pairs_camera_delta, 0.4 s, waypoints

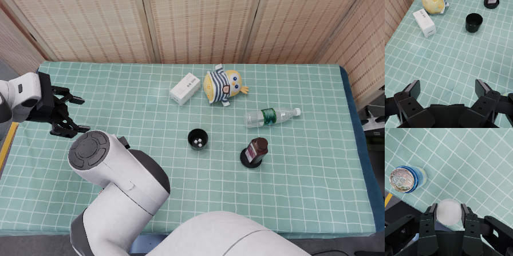R -164 163 664, 0 40 92, 85 -49 21, 36. L -318 -38 674, 51 12 85, 32 89 -32, 85. Camera 865, -1 -38 -92

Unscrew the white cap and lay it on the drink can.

R: position x=-60 y=+14 z=+17 rotation rx=+0.6 ry=+0.6 rz=+0.1 grip=-36 | L: position x=-30 y=+0 z=-4 rotation rx=-2.5 ry=-0.7 rz=-0.7 grip=+1
